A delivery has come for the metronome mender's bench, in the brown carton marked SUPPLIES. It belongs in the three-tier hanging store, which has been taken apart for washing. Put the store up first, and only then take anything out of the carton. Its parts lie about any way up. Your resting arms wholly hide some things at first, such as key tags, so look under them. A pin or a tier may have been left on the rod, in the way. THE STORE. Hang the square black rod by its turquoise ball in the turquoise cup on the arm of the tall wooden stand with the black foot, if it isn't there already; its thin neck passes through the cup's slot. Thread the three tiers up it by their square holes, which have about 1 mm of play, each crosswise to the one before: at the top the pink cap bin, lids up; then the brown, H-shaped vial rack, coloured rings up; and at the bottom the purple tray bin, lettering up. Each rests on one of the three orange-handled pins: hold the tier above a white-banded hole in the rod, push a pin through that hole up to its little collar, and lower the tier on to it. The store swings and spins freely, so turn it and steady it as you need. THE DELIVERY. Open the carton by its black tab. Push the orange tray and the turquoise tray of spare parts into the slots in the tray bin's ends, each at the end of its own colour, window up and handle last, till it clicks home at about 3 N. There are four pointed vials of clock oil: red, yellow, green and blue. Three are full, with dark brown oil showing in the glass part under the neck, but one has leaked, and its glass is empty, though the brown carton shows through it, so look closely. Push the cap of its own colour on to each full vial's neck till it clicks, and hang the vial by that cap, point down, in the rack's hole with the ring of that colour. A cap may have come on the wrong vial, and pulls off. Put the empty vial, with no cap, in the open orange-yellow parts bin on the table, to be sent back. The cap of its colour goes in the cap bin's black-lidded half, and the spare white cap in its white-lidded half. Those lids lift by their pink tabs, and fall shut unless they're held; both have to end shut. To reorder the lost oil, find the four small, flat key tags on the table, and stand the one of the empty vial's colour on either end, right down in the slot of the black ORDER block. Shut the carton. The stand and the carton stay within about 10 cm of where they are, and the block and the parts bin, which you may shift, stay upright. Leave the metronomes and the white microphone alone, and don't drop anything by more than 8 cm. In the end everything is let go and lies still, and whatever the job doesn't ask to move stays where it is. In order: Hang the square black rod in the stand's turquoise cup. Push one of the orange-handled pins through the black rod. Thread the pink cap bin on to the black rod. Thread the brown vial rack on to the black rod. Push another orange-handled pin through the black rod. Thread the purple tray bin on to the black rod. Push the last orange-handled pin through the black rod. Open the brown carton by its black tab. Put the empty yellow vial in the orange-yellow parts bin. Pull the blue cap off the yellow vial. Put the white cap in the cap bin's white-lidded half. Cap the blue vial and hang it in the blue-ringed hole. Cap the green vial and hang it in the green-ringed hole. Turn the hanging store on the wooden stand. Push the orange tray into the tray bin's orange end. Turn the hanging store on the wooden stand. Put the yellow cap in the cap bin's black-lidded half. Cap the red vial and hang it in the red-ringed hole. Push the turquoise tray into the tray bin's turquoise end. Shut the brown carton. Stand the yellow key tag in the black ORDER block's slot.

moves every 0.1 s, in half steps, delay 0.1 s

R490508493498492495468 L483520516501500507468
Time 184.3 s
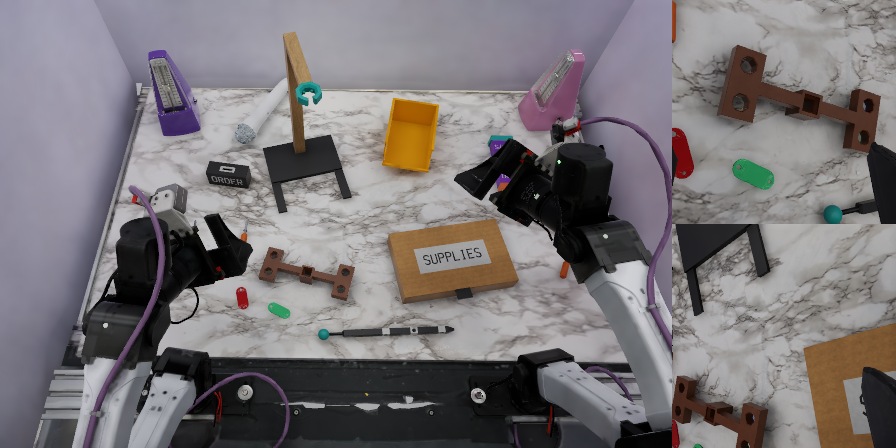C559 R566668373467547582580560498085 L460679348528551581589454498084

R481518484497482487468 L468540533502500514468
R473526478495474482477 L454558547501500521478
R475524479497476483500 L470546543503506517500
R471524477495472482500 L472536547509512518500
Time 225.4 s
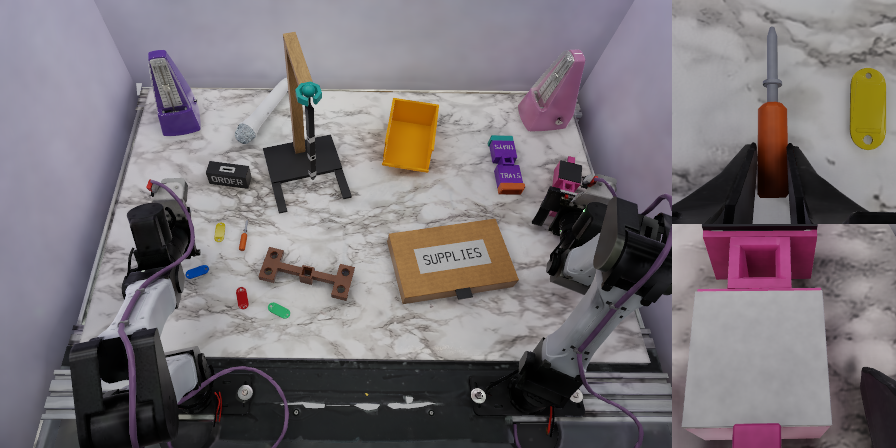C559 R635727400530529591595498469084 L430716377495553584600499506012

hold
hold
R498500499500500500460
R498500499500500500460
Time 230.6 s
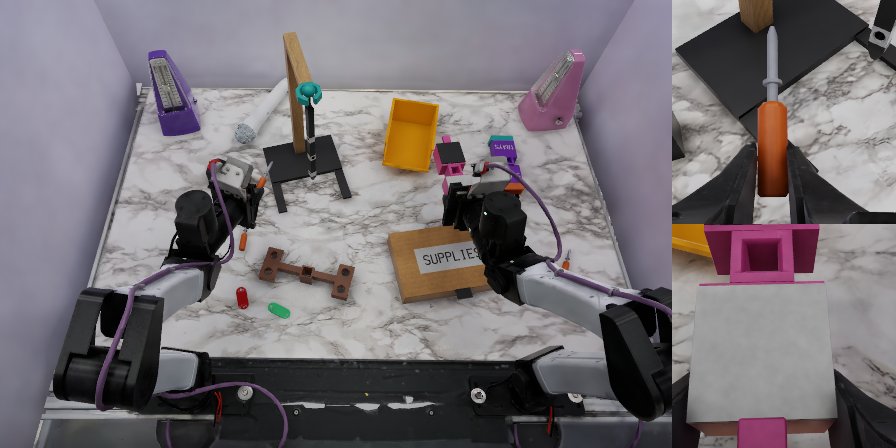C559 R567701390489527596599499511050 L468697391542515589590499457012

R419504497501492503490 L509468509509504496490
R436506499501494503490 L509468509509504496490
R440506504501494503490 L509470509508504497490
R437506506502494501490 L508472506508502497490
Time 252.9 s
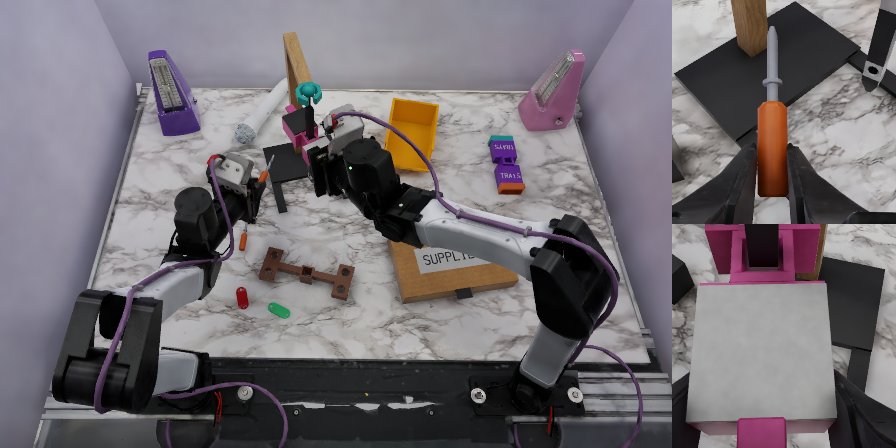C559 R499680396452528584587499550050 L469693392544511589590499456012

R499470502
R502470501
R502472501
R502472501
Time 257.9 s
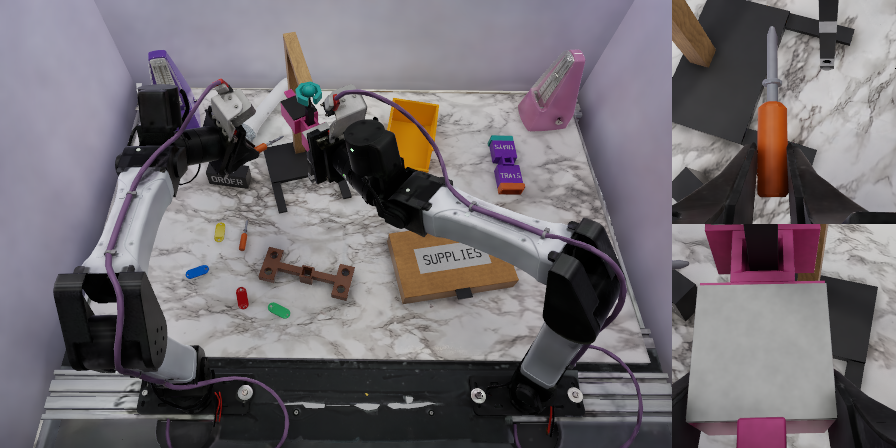C559 R499671395452528583587500550050 L470675395574541553556506417012

L524508487486508497490
L522500495493506496490
L522498500493506496490
L526498502494506495490
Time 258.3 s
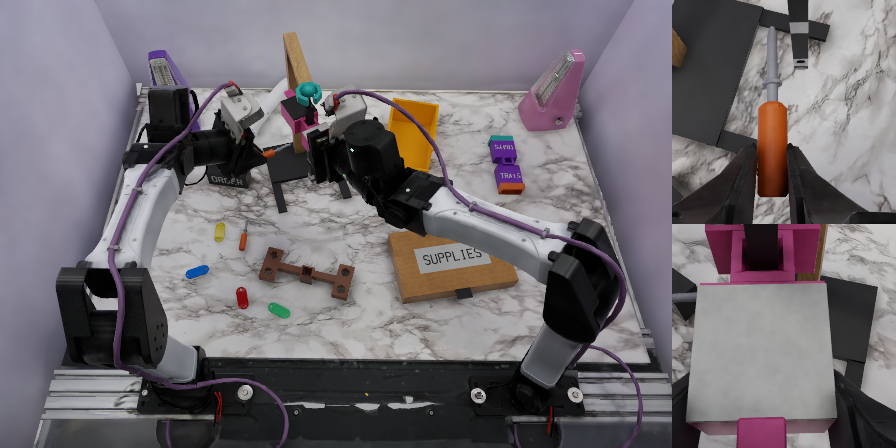C559 R499671395452528583587500550050 L473676394575543549553503416012

L525496504496506496490
L519494503496504496490
L515492501
L511492501
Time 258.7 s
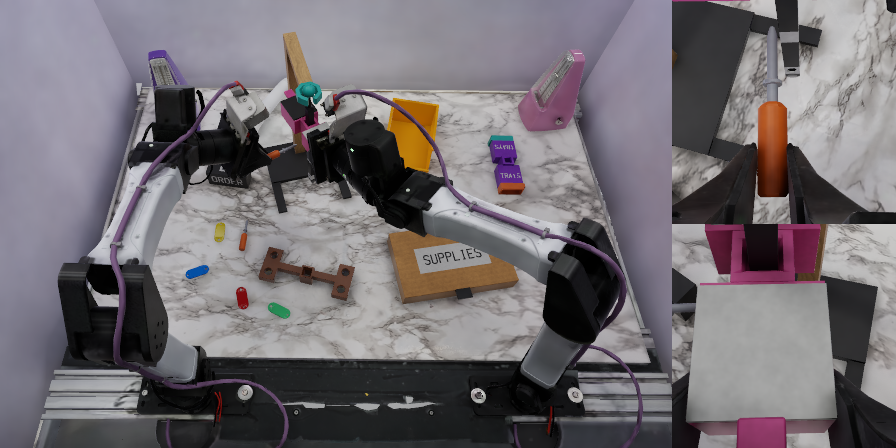C559 R499671395452528583587500550050 L475677394576543548552502415012

L511492501
L511494501
L511494501
L510496498
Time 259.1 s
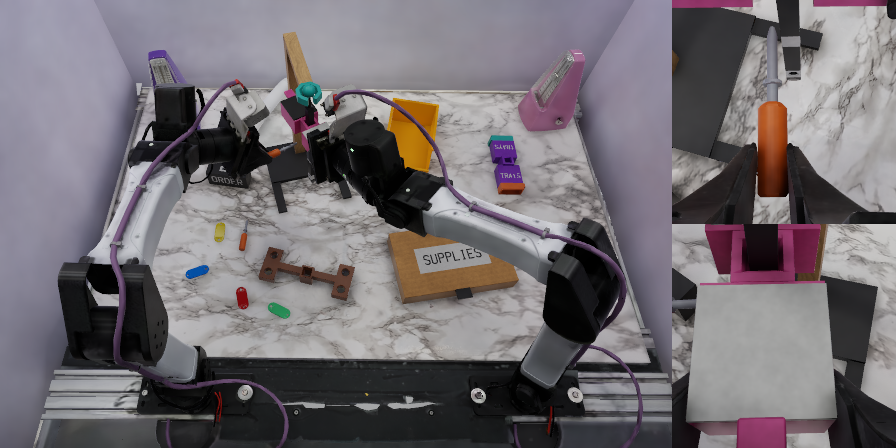C559 R499671395452528583587500550050 L475676395577543548552502415012

L506500496
L503502495
L503504495
L501504494
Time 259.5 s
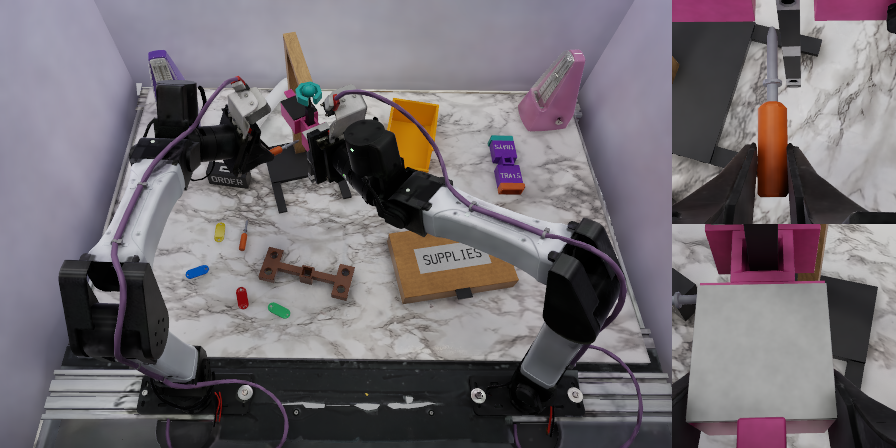C559 R499671395452528583587500550050 L476675395577542548552502415012

L501504494
L503502495
L502500496
hold
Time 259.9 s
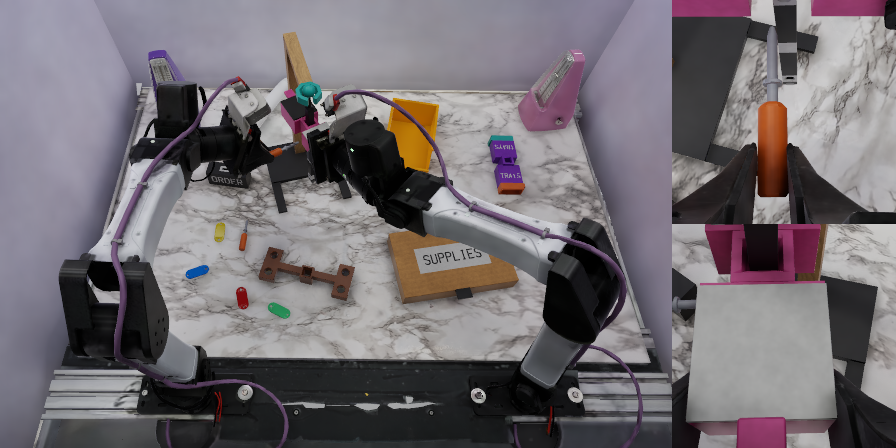C559 R499671395452528583587500550050 L476676395577543547552500415012

hold
hold
hold
hold
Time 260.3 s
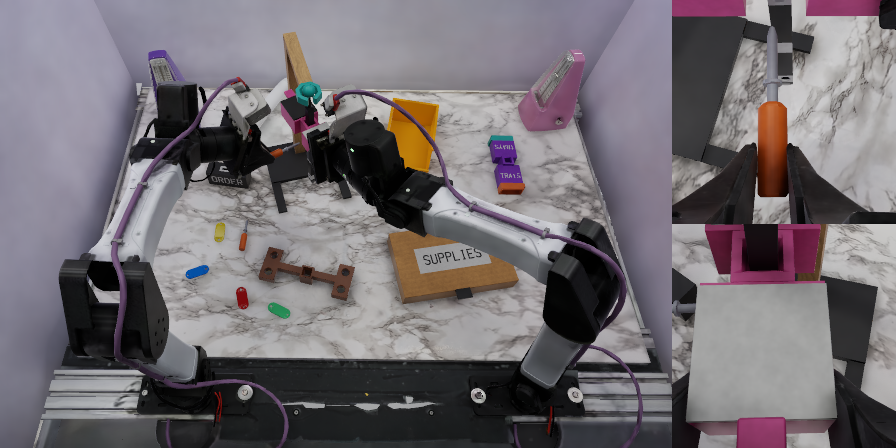C559 R499671395452528583587500550050 L476676395578543546552500414012

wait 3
L506500501
L512500504
L516500504
L520500505
L512498508
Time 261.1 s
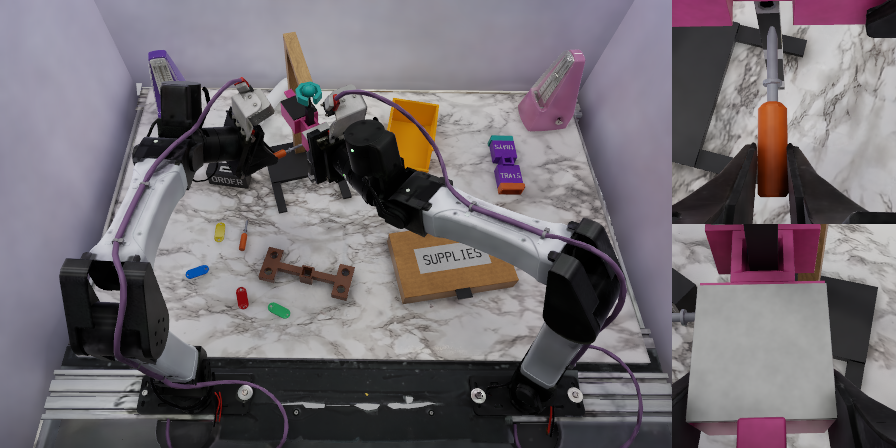C559 R499671395452528583587500550050 L478676394579543545550499413012

L504496511504496502490
L496498513505494503490
L495496515505494503490
L496498513505494503490
L496498513505494503490
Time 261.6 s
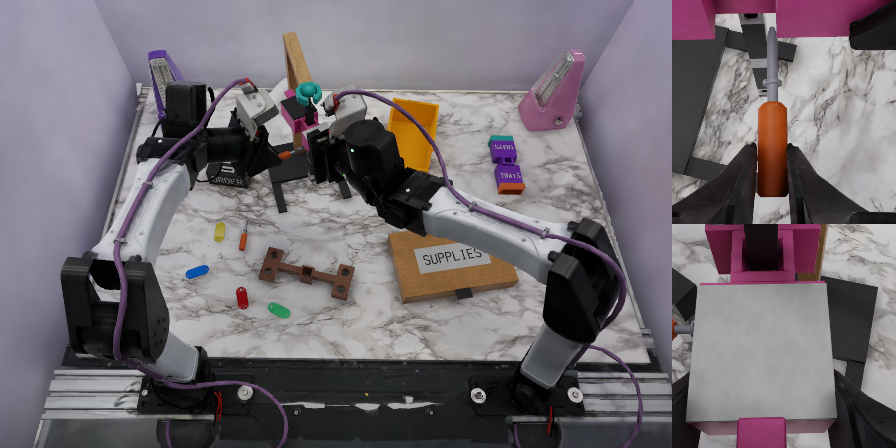C559 R499671395452528583587500550050 L480676393579543544549498413012

L494498513505494503490
L496500509
L497502505
hold
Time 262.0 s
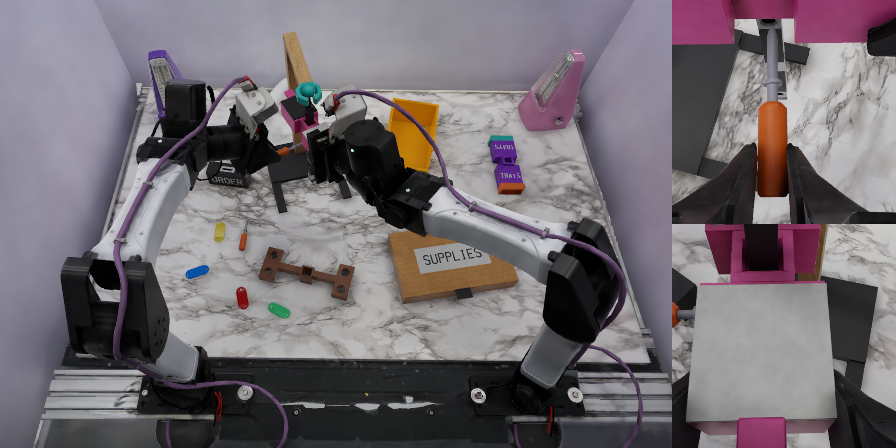C559 R499671395452528583587500550050 L479675395578542546551500414012

hold
L500504496
L500504496
L500504496
L500504496
L500504496
L500504496
L500504496
L500504496
L500502496
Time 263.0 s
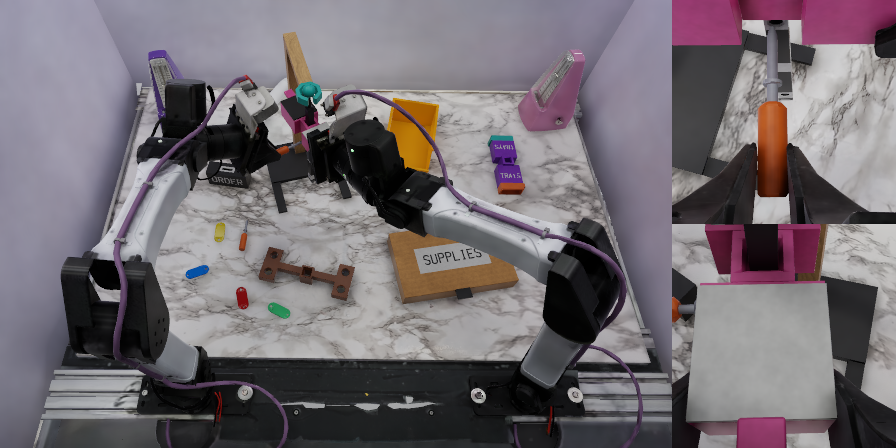C559 R499671395452528583587500550050 L479675396577542547552501414012

L502502496
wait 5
L504498500
L505498503
L509498504
L510498507
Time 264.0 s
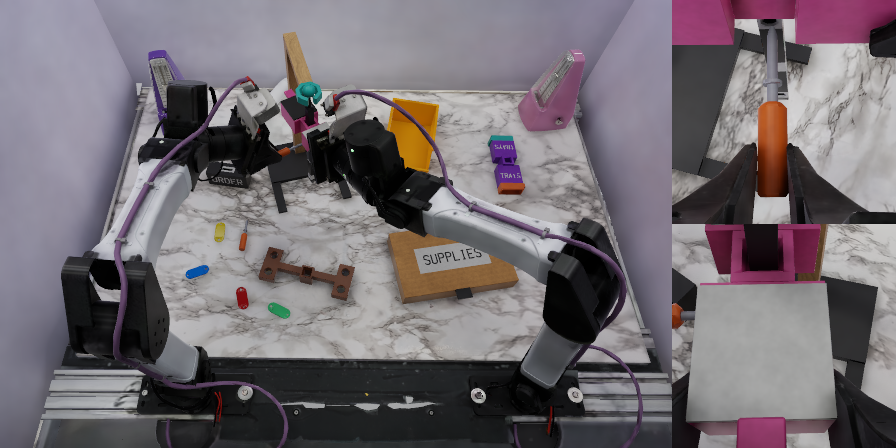C559 R499671395452528583587500550050 L480676395578543546551500414012

L508500511
L506500514
L504498515
L501498516
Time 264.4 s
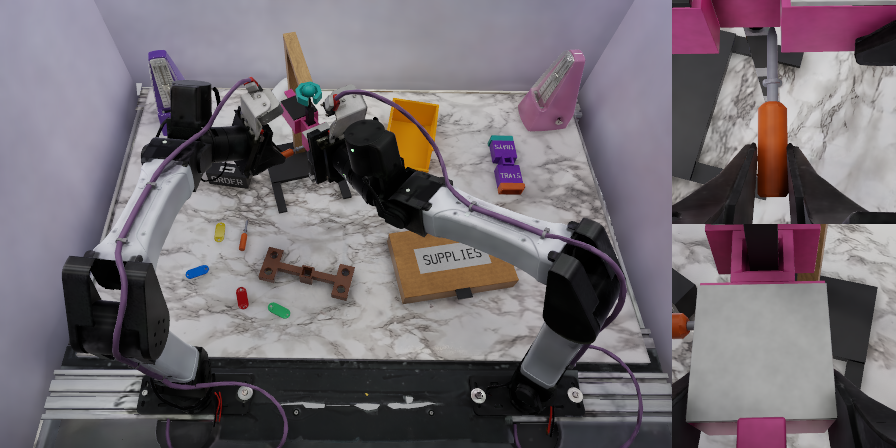C559 R499671395452528584587500549050 L482676394578543545550499414012

L500498518
L497498519
L497498519
L498496517
L497492514
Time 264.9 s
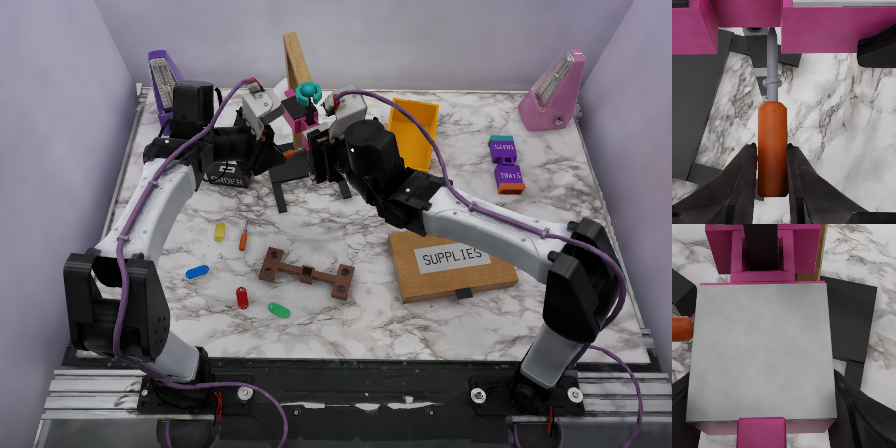C559 R499671396453528584587500549050 L482677395578543545551498414012

L496488512
L496488512506498501490
L497488510506498501490
L497490510
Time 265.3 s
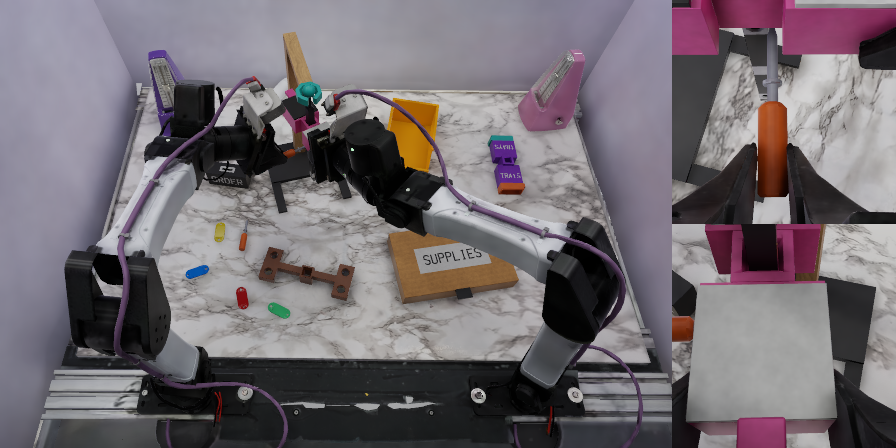C559 R499671396453528584587500549050 L482677395578543545551498414012

L496494507
L497496505
L497496505
L497496505
L498496504
L500496504
L501496503
L501496503
L498496504
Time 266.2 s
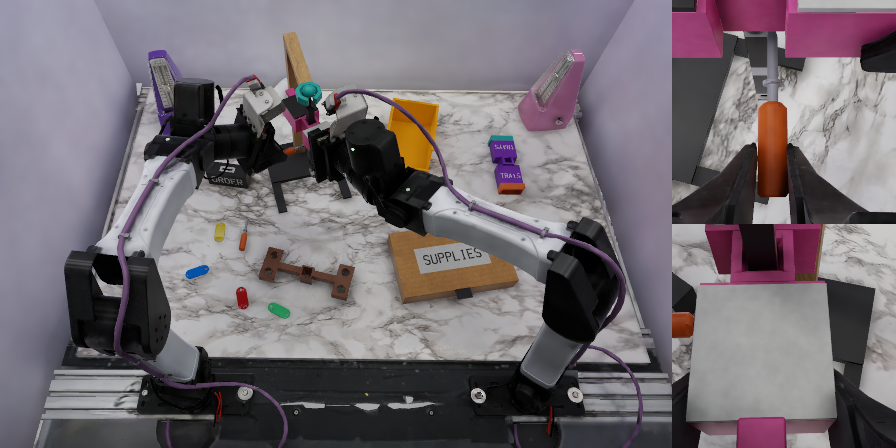C559 R499671396453527584587500549050 L482676396578543546551499414012

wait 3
L495498497
L489500495
L489500495
L484502492
L479502489
L479502488
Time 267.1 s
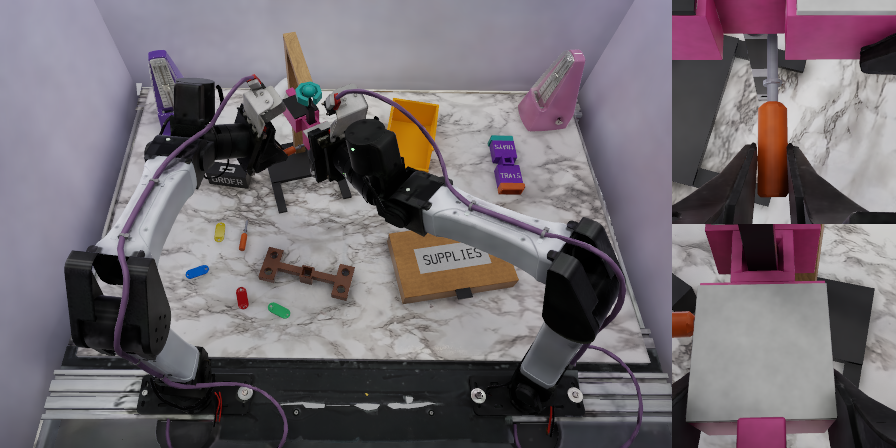C559 R499671396453527584587500549050 L482676396578543546551499414012

L479502488
L482504487
L484504488
L483504489
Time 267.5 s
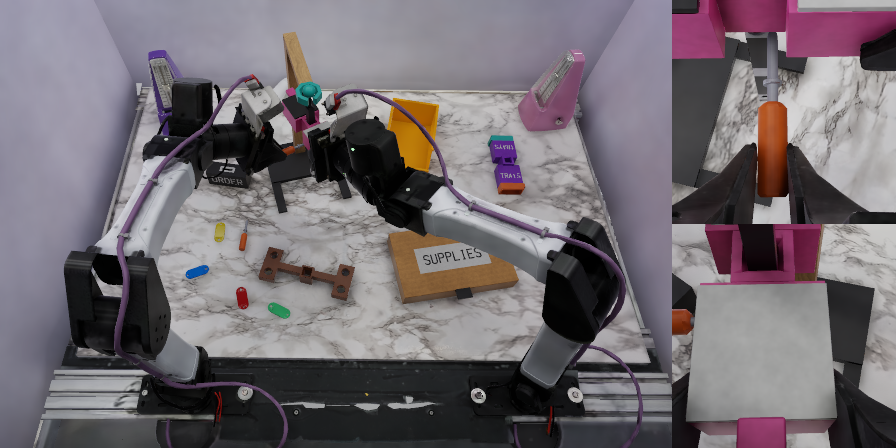C559 R499671396453527584587500549050 L482676396579542545550500413012

L483504489
L484506488
L491510487
R501494503 L509518478489506499490
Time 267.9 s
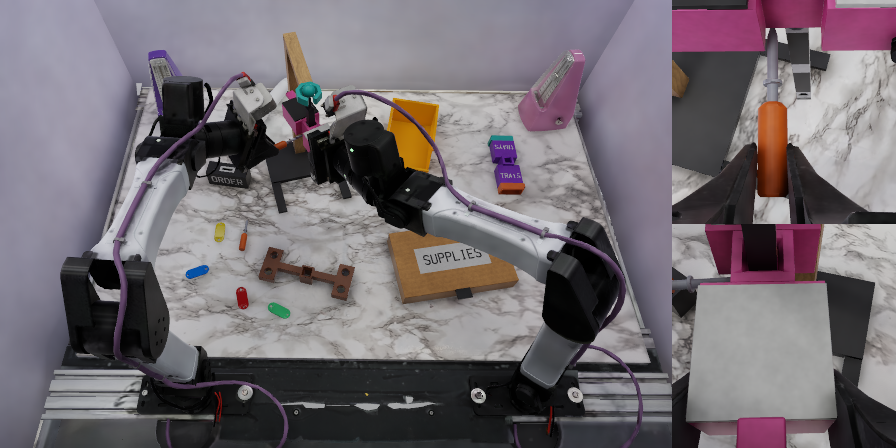C559 R500671396453529583587500549050 L478674397576541550553504415012

R501494503 L514518480487506498490
R501494503 L513518482487506498490
R501494503 L512518484487506498490
R501494503 L512514486490504497490
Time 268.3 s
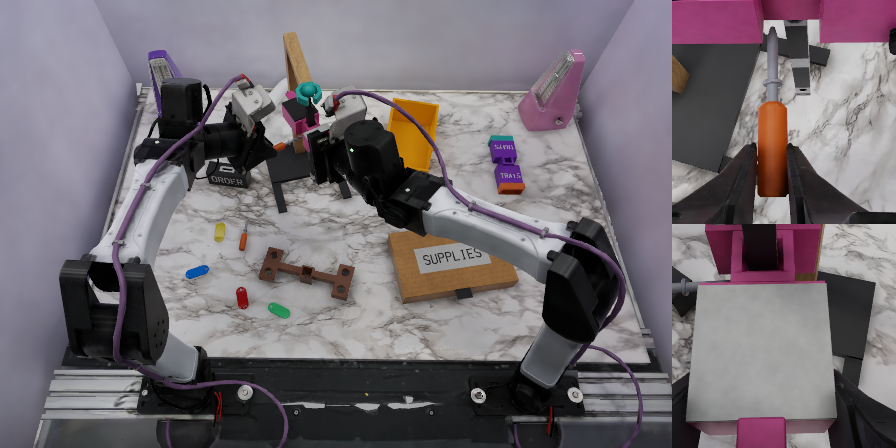C559 R499671396453529583587500549050 L478674397576542550553504415012

R501494503 L511512487492504498490
R501494503 L511508492495504497490
R501494503 L507502495
R501494503 L504500500
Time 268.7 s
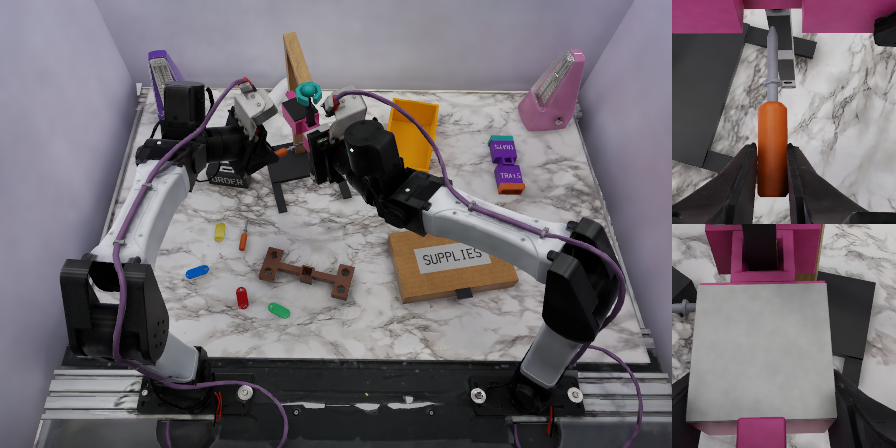C559 R499671396453529583587500549050 L479676395577543547552501415012

R501494503
R501494503
R499494502
R501496503
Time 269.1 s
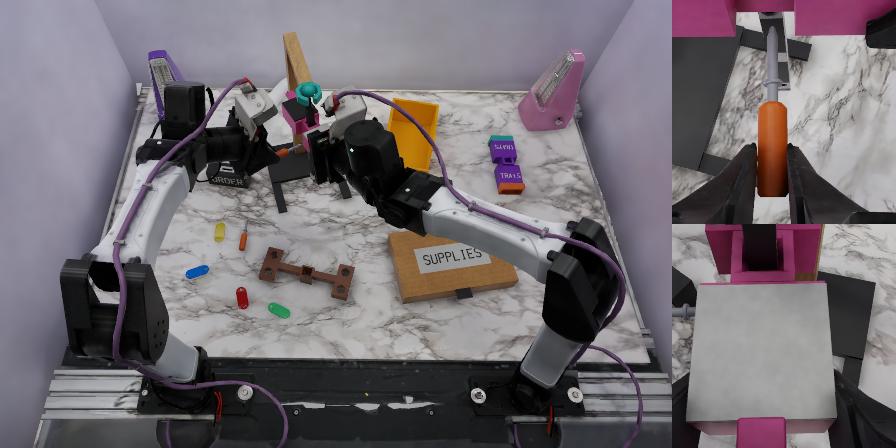C559 R499671396453529583587500549050 L479676395577543547551500414012

R499496502
R499494502
R499496502
R499496502
R499496502
R499496502 L503496504
R499496502 L505496507
R499496502 L505496507
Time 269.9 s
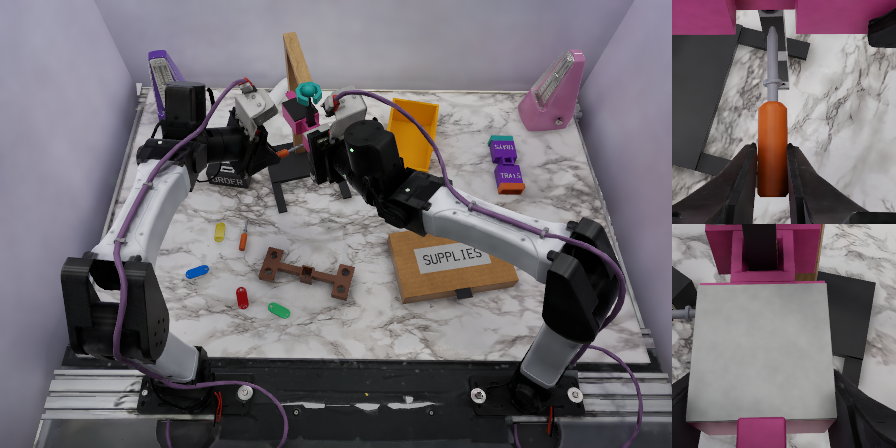C559 R499671396453529583587500549050 L479676395578543546551499414012

R500496500 L503496508
R500496500 L501492507
R500496500 L498490508
R500496500 L499490506
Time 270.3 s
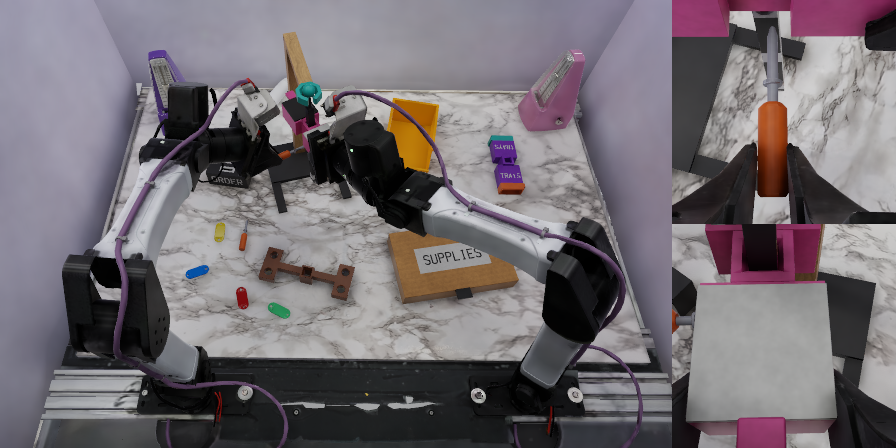C559 R499672396453529583587500549050 L480677395578543545551498414012

R500496500 L499490506
R500496500 L499492506
R500496500 L500492504
R500496500 L498494504
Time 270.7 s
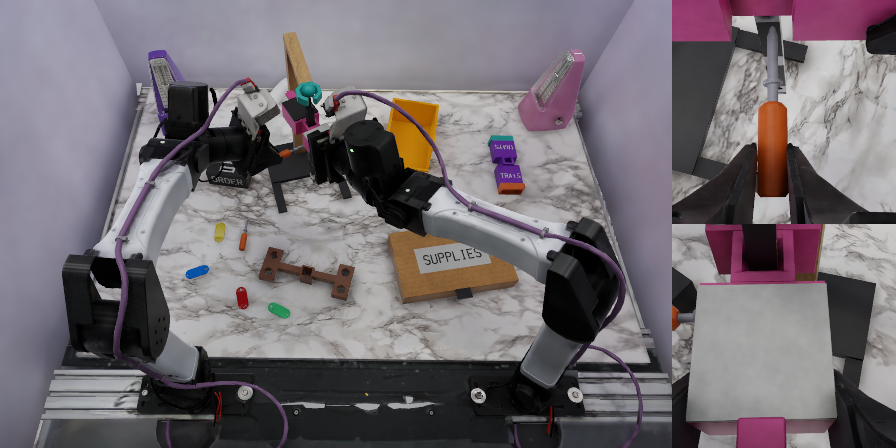C559 R499672396453528584587500549050 L480677395578543546551499414012

L498494504
L496498503
hold
hold
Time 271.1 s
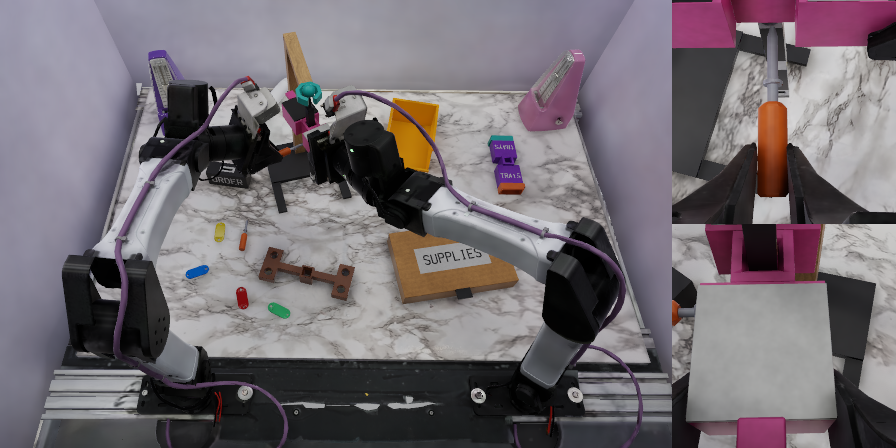C559 R499672396453528584587500549050 L480676395578542546551500414012

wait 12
L504500502
L505500503
L508500506
L512500508
L513500509
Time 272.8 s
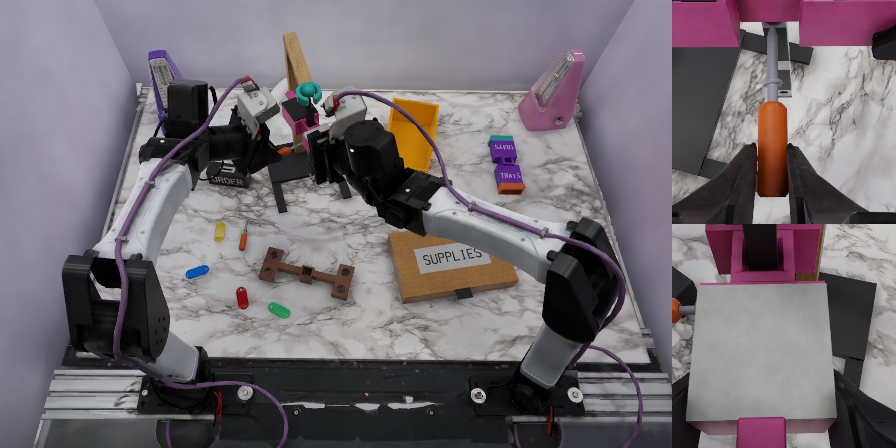C559 R499671396453528583587500549050 L480676396577543547552500414012

L517500511
L513502509
L510502507
L508500506
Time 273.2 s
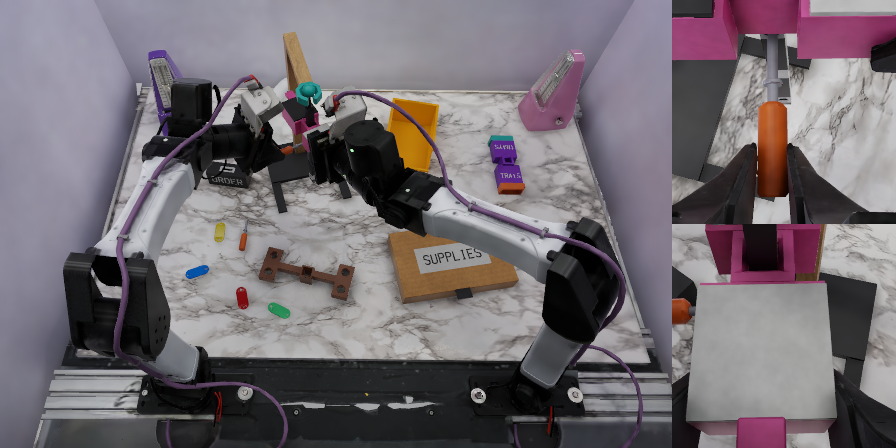C559 R499671396453528583587500549050 L481676396577543547552500414012

L506500505
L506500505
L506500505
L506502505
L505502503
hold
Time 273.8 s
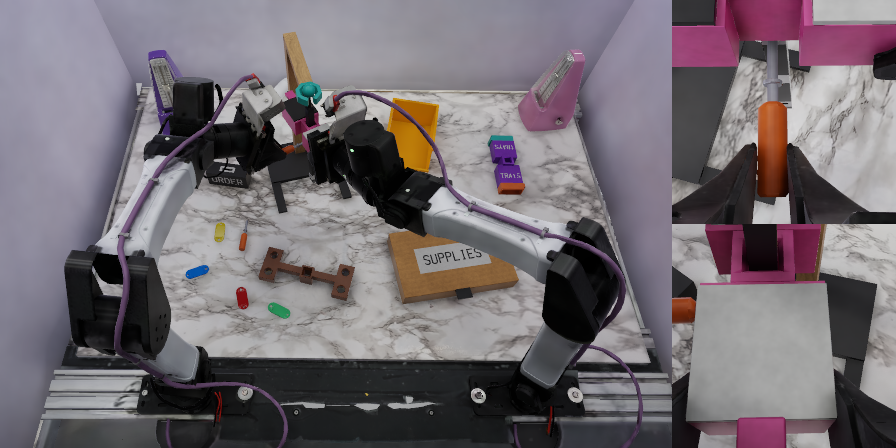C559 R499671396453528583587500549050 L482676397577543547552500414012

hold
hold
hold
L505500503
L510500507
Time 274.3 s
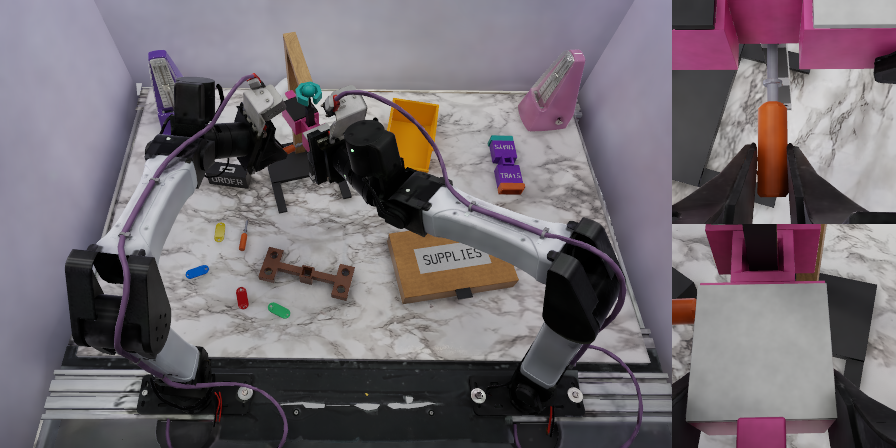C559 R499671396453528583587500549050 L482676397577543547552500414012

L515500510
L517500511
L517502511
L515502510
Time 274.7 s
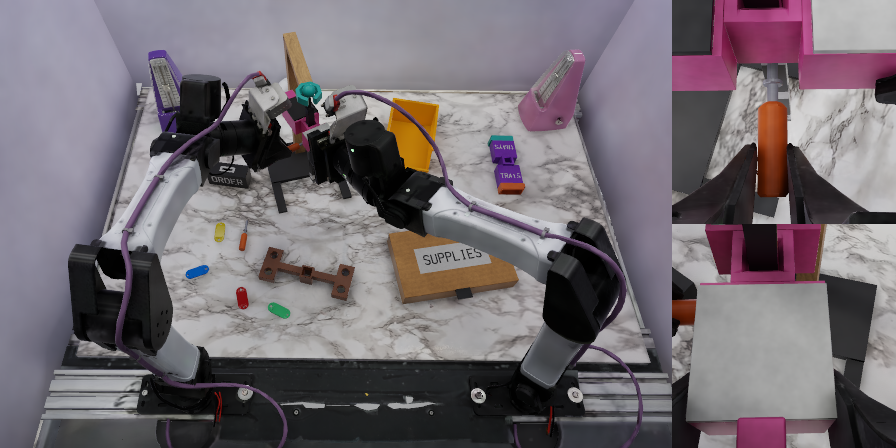C559 R499671396453528583587500549050 L484676398578543546551500414012

L512502508
L510502507
L512502508
L510502507
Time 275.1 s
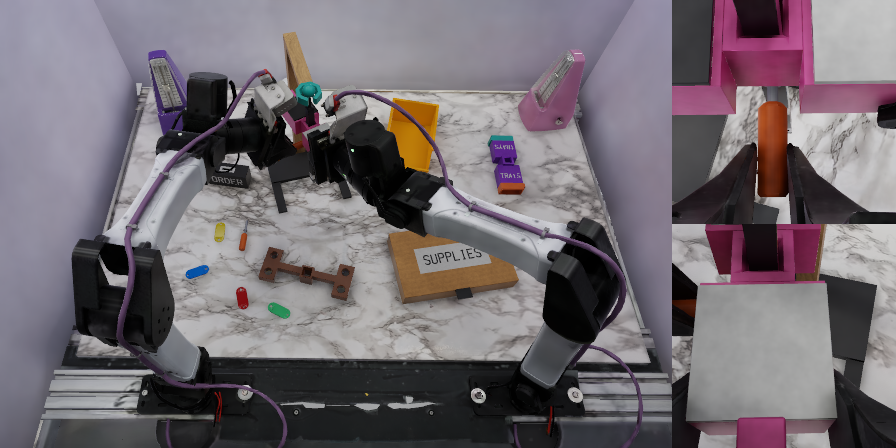C559 R499671396453528584587500549050 L486676400578542547551500414012

L506502505
hold
R495502497
R495500497
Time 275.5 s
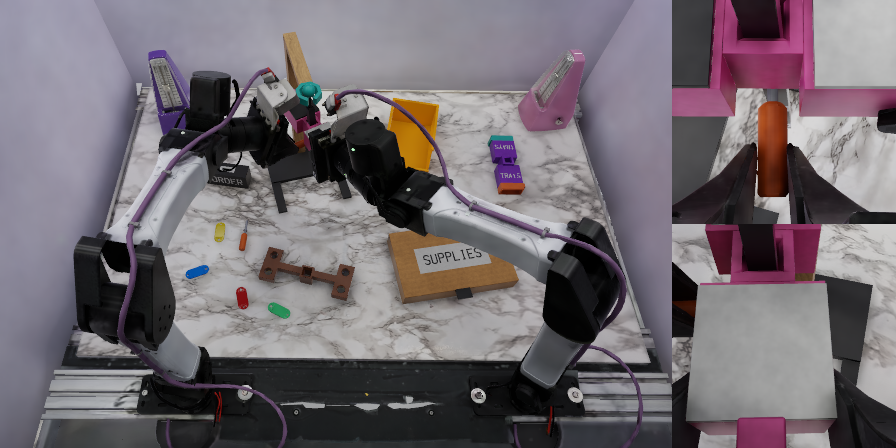C559 R500671396454528584587500548050 L487676400578543547551500414012

R496500498
R496500498
R496502498
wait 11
R498506499 L497502496
R498512499 L495504493
R498518499 L493506492497502501490
R498522499 L490508488
R498522499 L493504492
R499522497 L497502496500500500490
R499522497 L497502496
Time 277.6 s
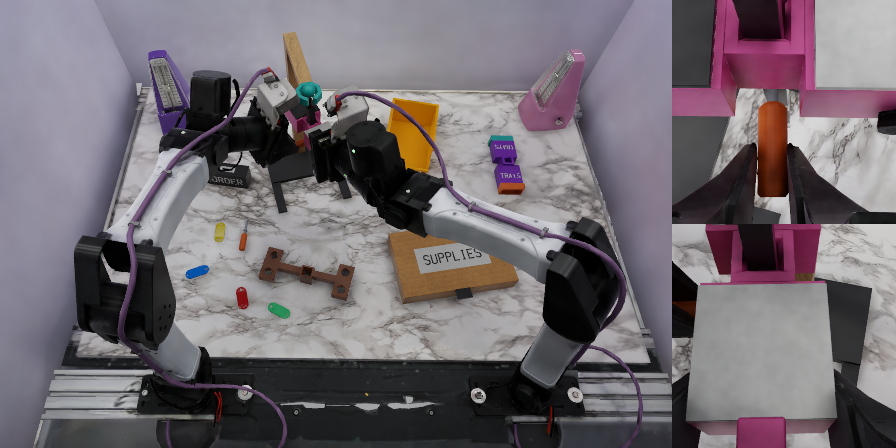C559 R500671396453527584588500548050 L487676401577543547552501414012

R499522497 L498502495
R499522497 L498502495
R499522497 L498502495
R499520497 L498502495498502499540
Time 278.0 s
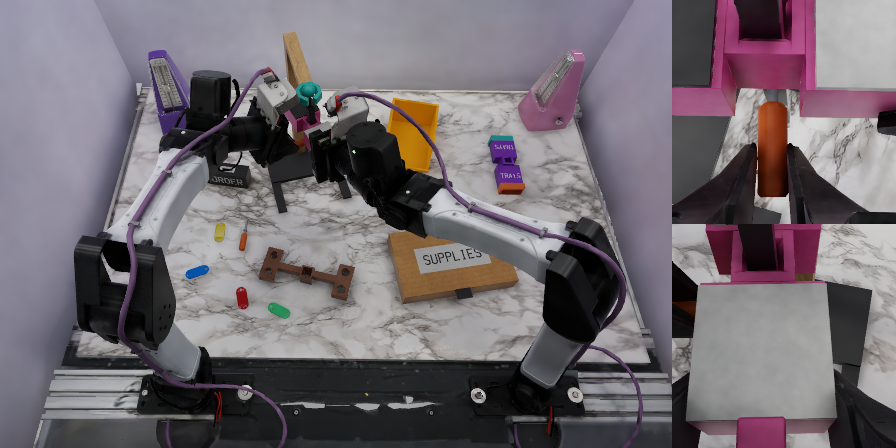C559 R500671396453526585588500548050 L487676401577543547552501415012

R500520496 L498502495498502499540
R500520496496498496490 L498502495498502499535
R502520496496500494490 L499500493
R504520497496500494490 L499500493
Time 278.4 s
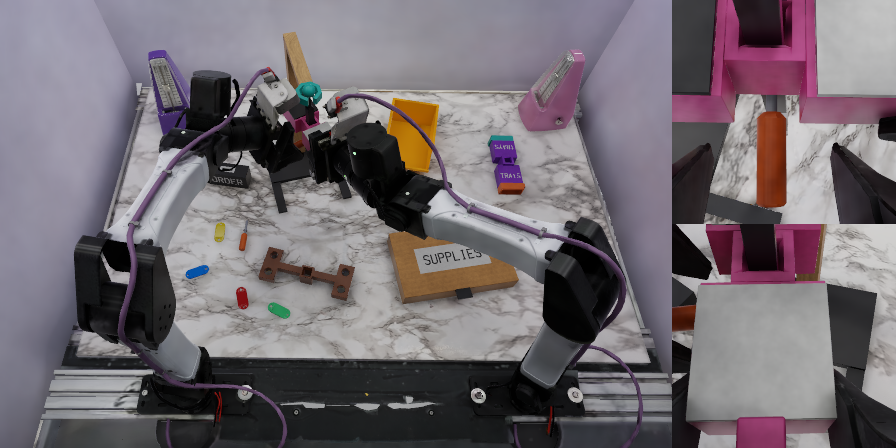C559 R499671396452525584587501549050 L487676401577543547552501415052

R504518497496500494490 L499500493
R504518497496500494490 L499500493
R505518498496500494490 L499500493
R504518497496500494490 L499502493
R505518498496500494490 L487496485
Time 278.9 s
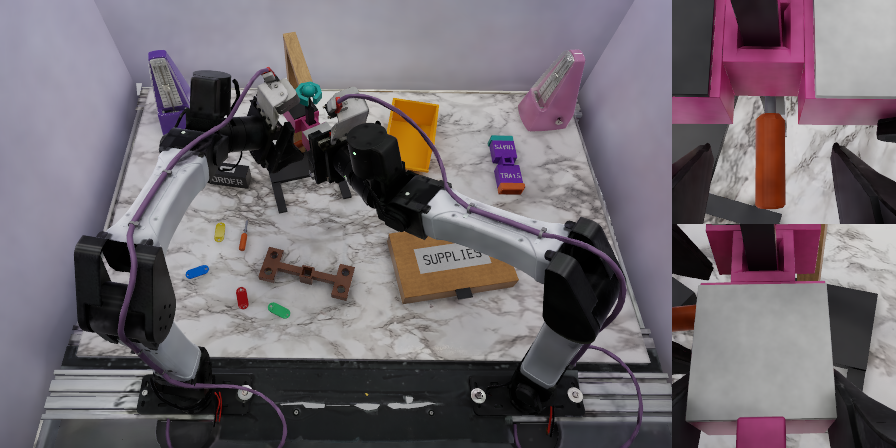C559 R499671396452525584587501549050 L487676401577543547552501414052

R505518498496500494490 L478490478
R504516497496500494490 L472486475498502499500
R504516497496500494490 L469482473
R504516497496500494490 L471480477
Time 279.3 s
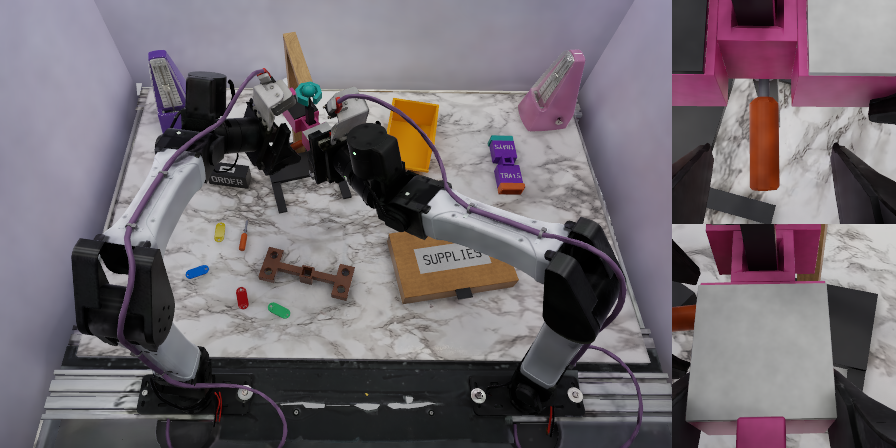C559 R499671396452525584587501549050 L485676399578543546551499414052

R504516497496500496490 L477484479
R504516497496500496490 L479488483
R504516497496500496490 L479488485
R504516497496500496490 L480484486
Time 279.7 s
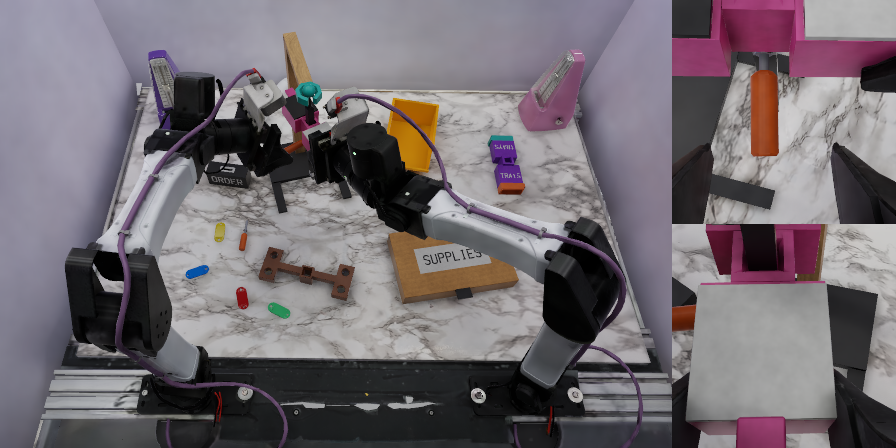C559 R499671396452525584587501549050 L482674397578543545551498414052

R504516497496500496490 L482480487504500502500
R504516497496500496490 L487480489
R504514497496500496490 L491480491
R504514497496500496490 L494480495
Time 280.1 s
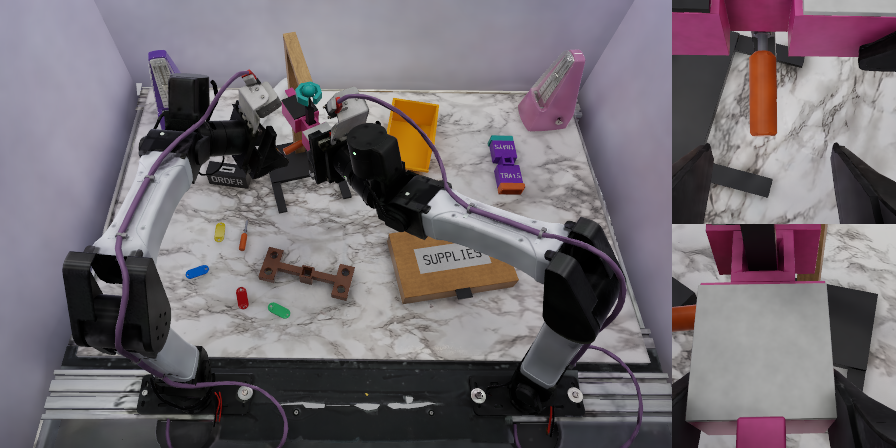C559 R499671396452525584587501549050 L481674396578544545551498414052

R504514497496500496490 L493482496
R504514497496500496490 L493482496
R504514497496500496490 L493482496
R504514497496500496490 L495482497
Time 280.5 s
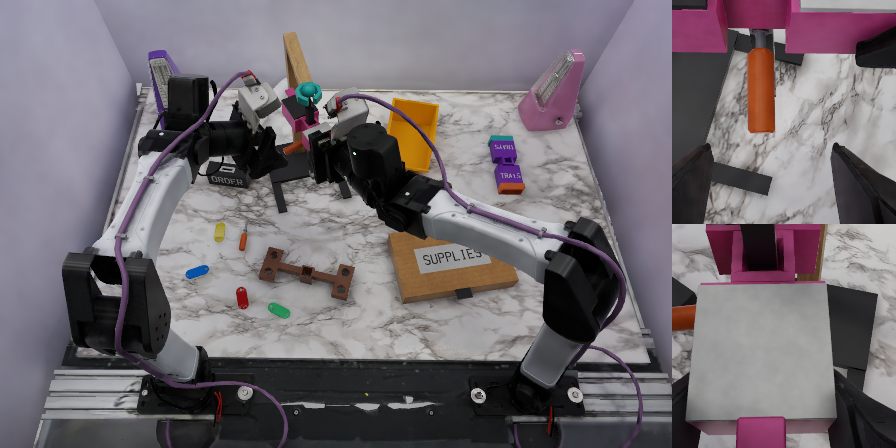C559 R499671396452525584587501549050 L480674395578544545551498414052

R504514497496500496490 L498486499
R504516497496500496490 L499492502
R504514497496500496490 L500496504
R504514497496500496490 L500496504
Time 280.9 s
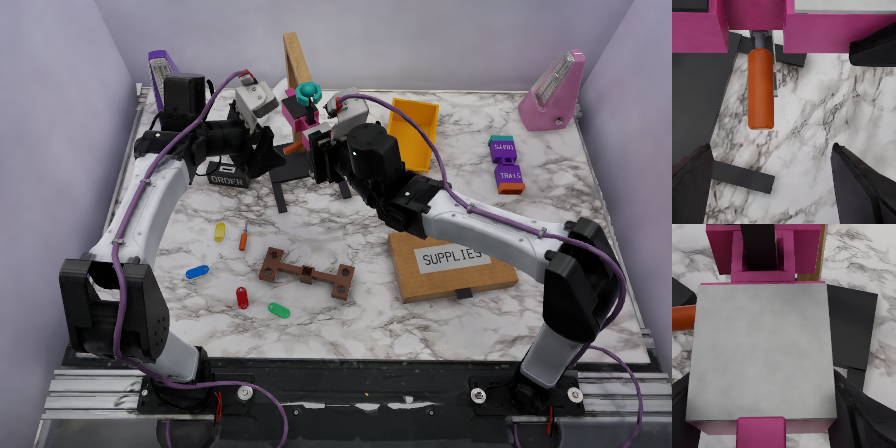C559 R499671396452525584587501549050 L480672395578543546551500414052

R504514497496500496490 L500498504
R504514497496500496490
R504514497496500496490 L499504502
R504514497496500496490 L499504502
